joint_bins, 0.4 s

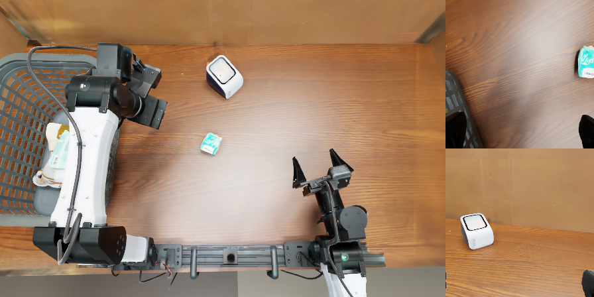R joints 3 0 0 -2 -8 -1, 242 -212 200, 98 20 0, 20 -98 1, 98. L joints -2 93 99 -75 4 17, 358 218 258, 35 -8 -93, -34 -94 -5, 79. Camera 29 34 896, 33 -1 -95, -2 -100 0

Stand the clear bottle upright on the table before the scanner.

128 128 128 128 128 128 255 170 132 161 112 140 153 197
